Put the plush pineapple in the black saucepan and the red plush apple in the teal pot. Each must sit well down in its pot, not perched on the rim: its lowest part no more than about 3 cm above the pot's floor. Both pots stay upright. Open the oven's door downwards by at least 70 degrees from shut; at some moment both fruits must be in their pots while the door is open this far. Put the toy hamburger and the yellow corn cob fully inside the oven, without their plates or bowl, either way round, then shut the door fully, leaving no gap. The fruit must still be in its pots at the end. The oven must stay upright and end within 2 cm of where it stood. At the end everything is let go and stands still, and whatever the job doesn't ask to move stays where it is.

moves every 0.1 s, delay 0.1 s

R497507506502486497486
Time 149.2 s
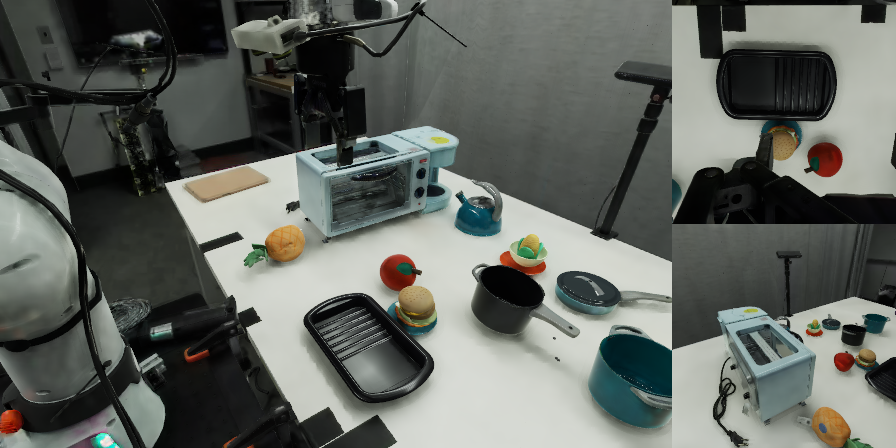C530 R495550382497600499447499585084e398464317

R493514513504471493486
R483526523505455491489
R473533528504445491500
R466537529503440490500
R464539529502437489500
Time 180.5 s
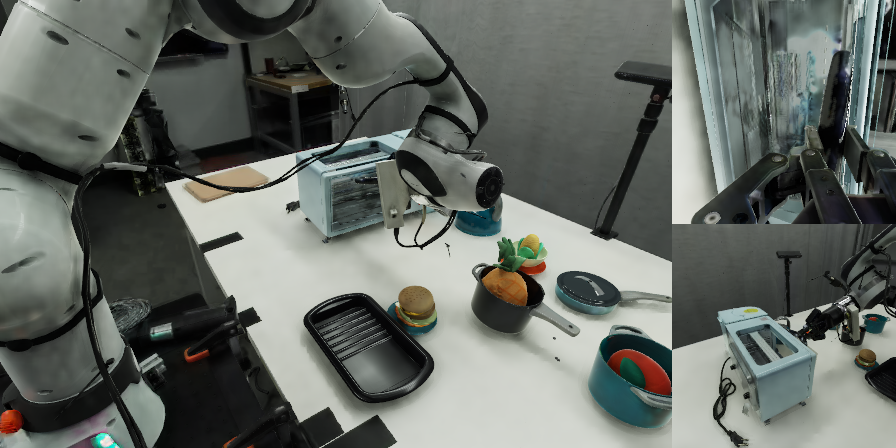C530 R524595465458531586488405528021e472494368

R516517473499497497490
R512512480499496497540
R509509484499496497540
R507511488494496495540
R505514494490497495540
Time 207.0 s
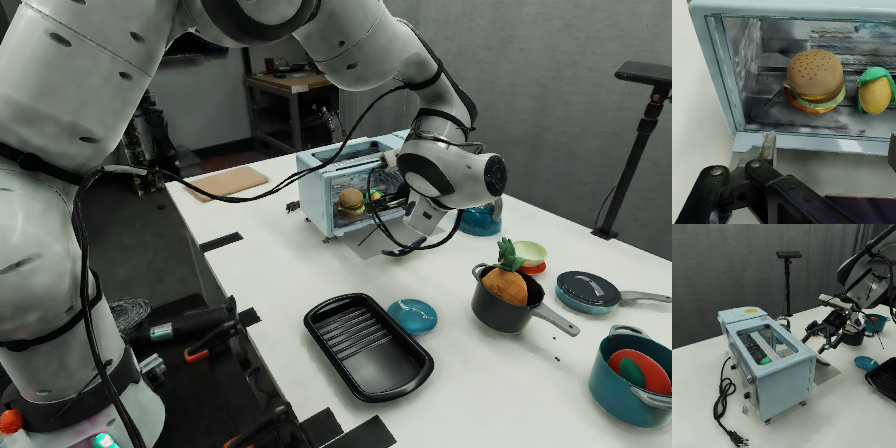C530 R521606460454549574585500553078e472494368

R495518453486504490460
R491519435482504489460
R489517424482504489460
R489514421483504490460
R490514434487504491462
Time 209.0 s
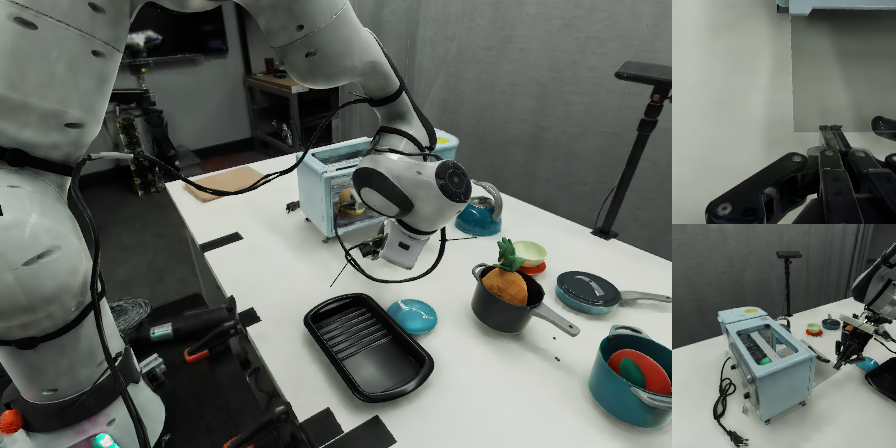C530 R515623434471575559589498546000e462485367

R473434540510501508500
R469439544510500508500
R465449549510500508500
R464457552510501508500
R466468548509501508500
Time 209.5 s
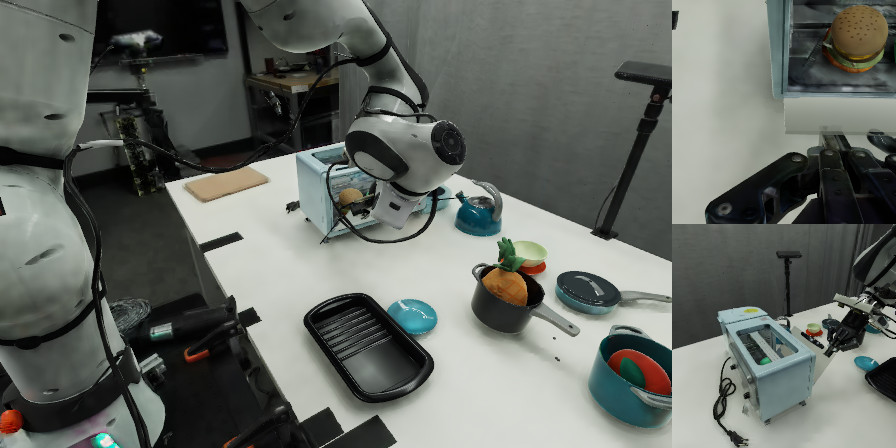C530 R509604447467566567588497547000e456478363

R469476544508501508500
R477483534506501507500
R483486528505502506500
R488488524504502505500
R491490523503502504500
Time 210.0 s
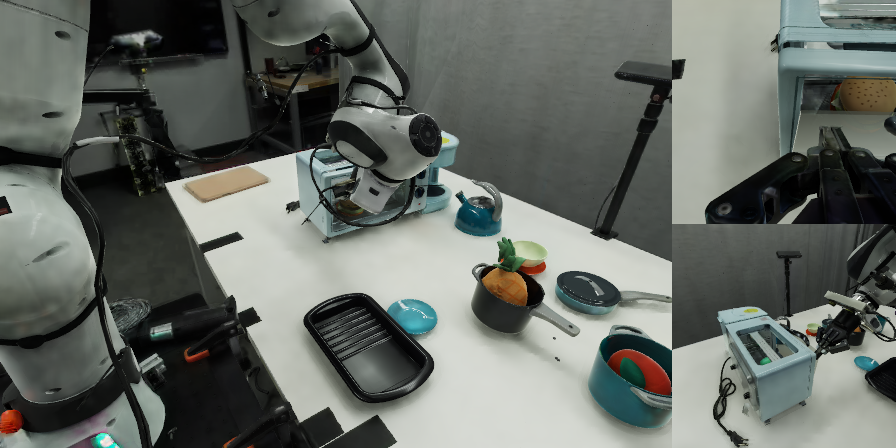C530 R500599459464560571588498547000e453477365

R492491523503501504500
R493492523502502503500
R495493520502502503500
R498495516502502503500
R499495514502502503500
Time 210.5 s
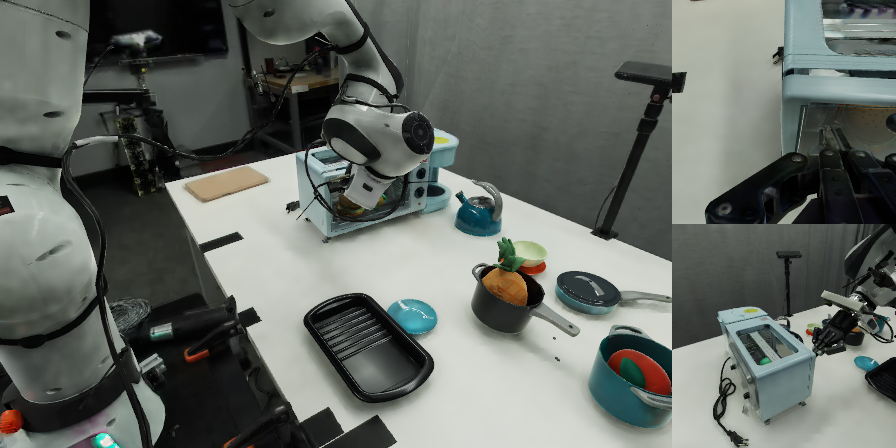C530 R497598463463559572588498547000e452477365

R499494514502502503500
R502493508502502503500
R505493503502502503500
R507487487501500504540
R509482472501499505540
R514474459500499505540
R518467450500499505540
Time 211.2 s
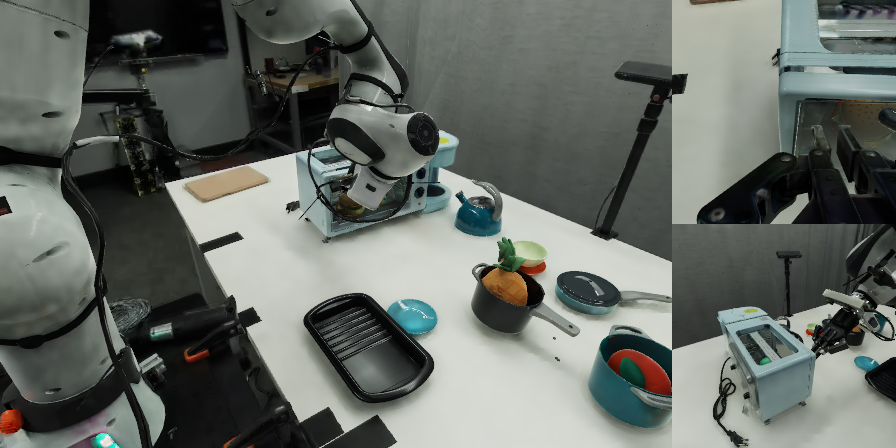C530 R500596460462558572588499547016e453477364

R518467457500501503540
R516471466500502500540
R506480479500501500540
R497488487499500501535
R492494490499499502526
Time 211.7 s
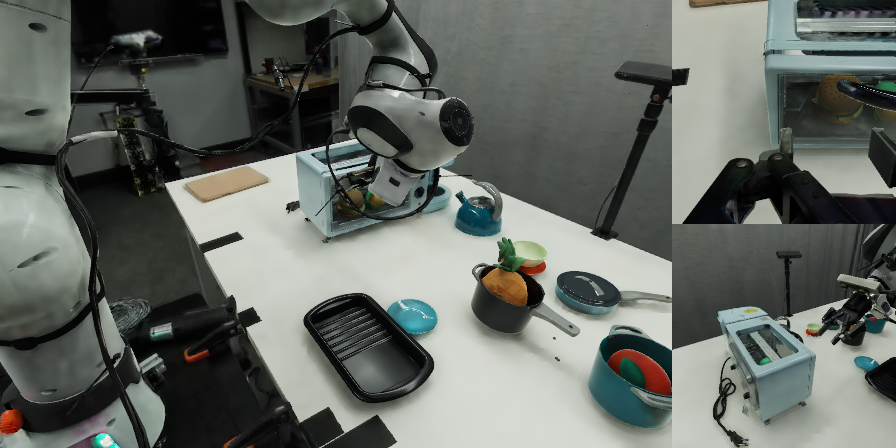C530 R509588450464557574589498545062e452474358

R492497491499499502517
R492497491499499502508
R493496492
R494495493
R497495494
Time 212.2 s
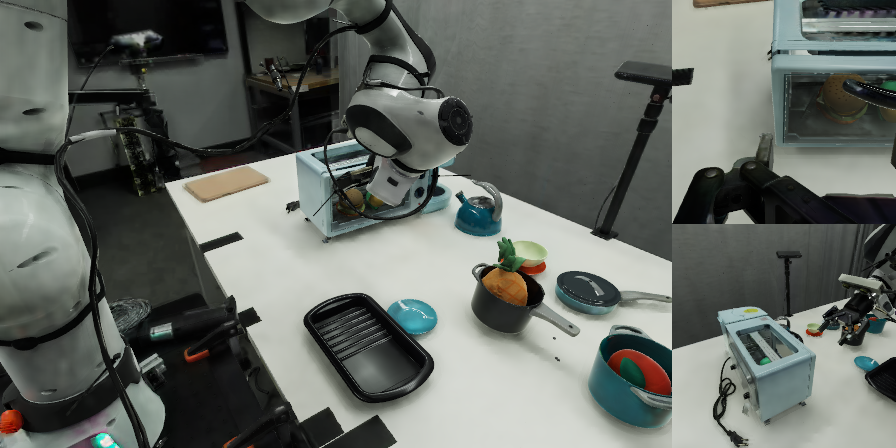C530 R508588449463557574589499545084e451473357

R499497496
R500499498
hold
hold
hold
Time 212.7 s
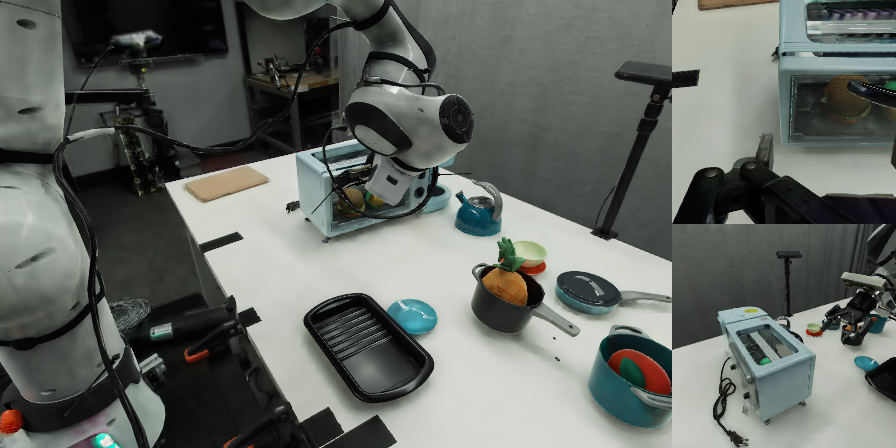C530 R507586447463557573589500545084e451472356

hold
hold
hold
hold
hold
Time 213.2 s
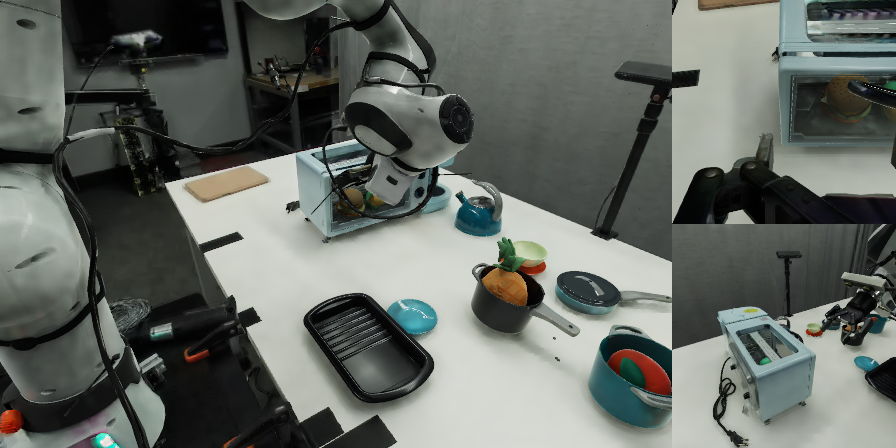C530 R507586447463557573589500545084e451472356

hold
hold
hold
hold
hold
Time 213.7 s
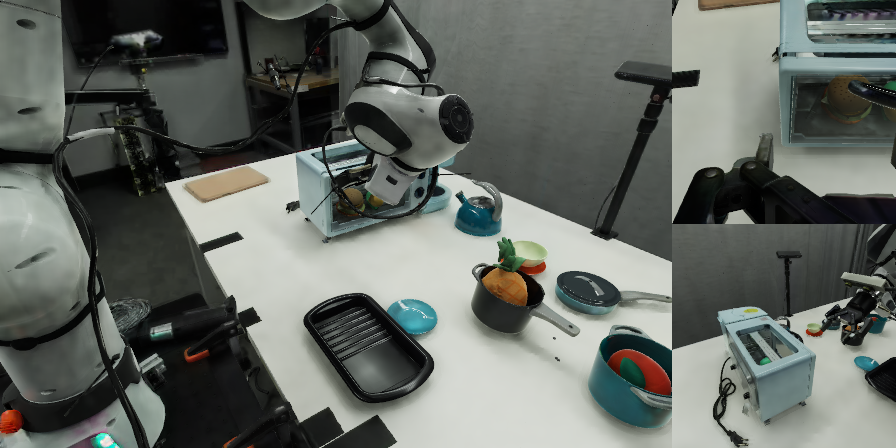C530 R507586447463557573589500546084e451472356

done
